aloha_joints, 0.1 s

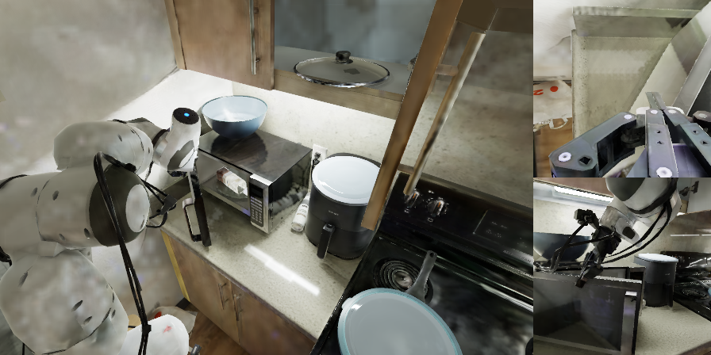R joints 64 4 -32 -118 31 141 107, 529 389 269, 17 45 -88, 98 -12 13, 0. Camera -5 -322 883, 68 42 -61, 53 -85 0
[1.121, 0.074, -0.564, -2.054, 0.544, 2.465, 1.870, 0.00]

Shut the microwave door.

[1.066, 0.116, -0.591, -2.013, 0.576, 2.447, 1.816, 0.00]
